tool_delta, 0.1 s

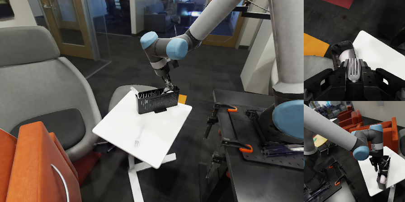R 110 437 713, 41 89 19, 13 15 -98, 20. Camera 593, 1 61 79, 100 -2 0

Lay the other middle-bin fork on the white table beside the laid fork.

R535494454500500500480
